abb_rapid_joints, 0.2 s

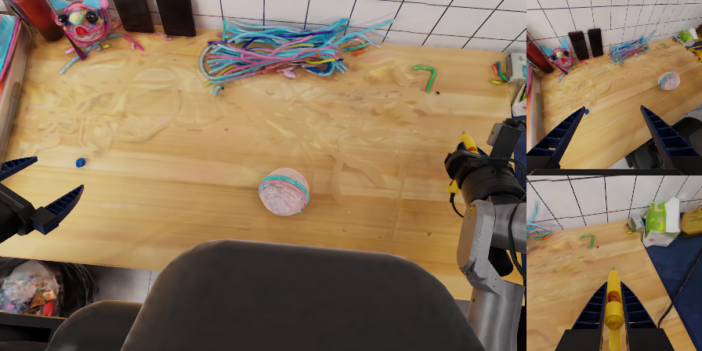R joints 2 -20 -14 -108 162 -56 95, 422 -414 94, 70 -17 -69, -23 -97 1, 24. L joints 34 30 47 -131 -89 -73 -49, 255 358 244, 68 -40 -62, -42 -90 12, 102. Camera 123 -8 906, 24 2 -97, 9 -100 0
T_ROB_R: MoveAbsJ [2.4,-19.7,-14.5,-107.9,162.0,-56.0,95.0], vmax, fine, tool0;
T_ROB_R: g_MoveTo 23.7;
T_ROB_L: MoveAbsJ [34.4,30.2,47.1,-131.0,-88.5,-73.1,-49.4], vmax, fine, tool0;
T_ROB_L: g_MoveTo 102.2;

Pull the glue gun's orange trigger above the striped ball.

T_ROB_R: MoveAbsJ [4.4,-19.6,-13.4,-122.1,163.0,-67.4,99.8], vmax, fine, tool0;
T_ROB_R: g_MoveTo 0.0;
T_ROB_L: MoveAbsJ [30.4,35.6,39.0,-134.9,-90.6,-74.3,-62.8], vmax, fine, tool0;
